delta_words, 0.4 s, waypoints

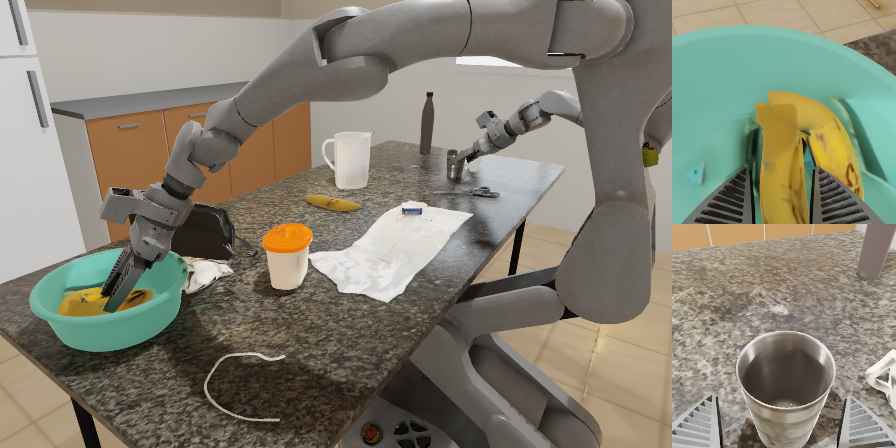R 452 435 1587, -44 62 65, 83 0 56, 93. L -425 461 719, -55 81 -22, -48 -9 87, 45. Camera 505, 0 40 92, 100 0 0

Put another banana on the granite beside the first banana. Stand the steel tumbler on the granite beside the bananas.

R left 7 down 6 away 16 tipaway 1 close 8 L left 3 down 18 near 11 tipnear 1 close 4
